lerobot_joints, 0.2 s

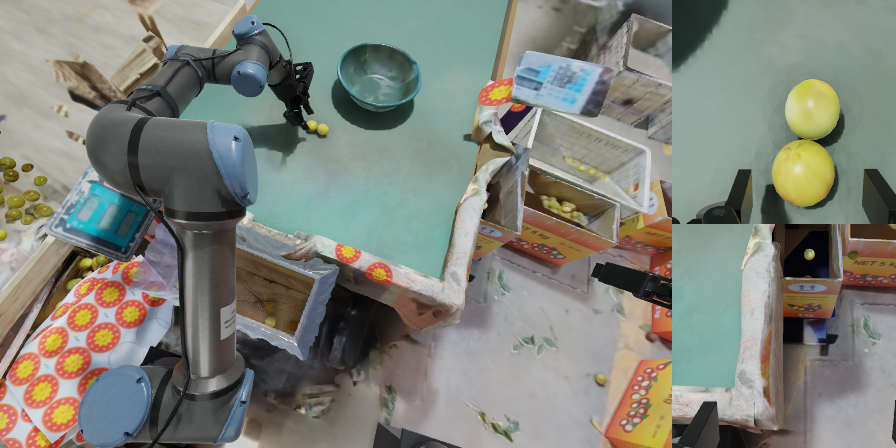R joints -73 -54 -111 -76 82 16, 377 -367 826, 49 1 -87, -3 -100 -2, 87. L joints -75 -142 -61 -72 61 99, 814 248 432, 4 -50 -87, -100 -10 1, 58. Camera 146 36 1240, 40 3 -91, 28 -95 9
{"right_j1.pos": -73.1, "right_j2.pos": -54.2, "right_j3.pos": -111.0, "right_j4.pos": -76.1, "right_j5.pos": 82.3, "right_j6.pos": 16.0, "right_grip.pos": 100, "left_j1.pos": -75.3, "left_j2.pos": -141.9, "left_j3.pos": -61.3, "left_j4.pos": -72.1, "left_j5.pos": 60.5, "left_j6.pos": 99.5, "left_grip.pos": 66}

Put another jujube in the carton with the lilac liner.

{"right_j1.pos": -73.1, "right_j2.pos": -54.2, "right_j3.pos": -111.0, "right_j4.pos": -76.1, "right_j5.pos": 82.3, "right_j6.pos": 16.0, "right_grip.pos": 100, "left_j1.pos": -75.9, "left_j2.pos": -143.0, "left_j3.pos": -61.7, "left_j4.pos": -70.2, "left_j5.pos": 60.5, "left_j6.pos": 98.8, "left_grip.pos": 20}
